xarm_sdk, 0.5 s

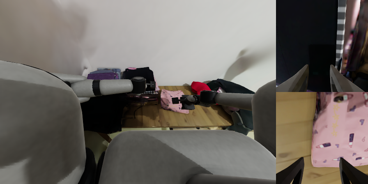R 409 -293 115, 28 -3 -96, 96 -9 28, 48. L 499 48 233, 62 -2 -79, -79 1 -62, 29. Base. Camera 64 58 624, 70 -1 -71, -1 -100 0
right.set_servo_cartesian([409.3, -293.3, 115.4, 163.9, 0.1, 84.8])
right.set_gripper_position(449)
left.set_servo_cartesian([499.4, 48.5, 232.8, -142.0, -0.5, -91.3])
left.set_gripper_position(270)
base.move(0.0, 0.0, 0.0)

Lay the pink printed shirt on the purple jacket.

right.set_servo_cartesian([409.3, -293.4, 115.2, 163.9, 0.1, 84.7])
right.set_gripper_position(460)
left.set_servo_cartesian([508.6, 85.0, 330.7, -140.0, -2.4, -94.8])
left.set_gripper_position(427)
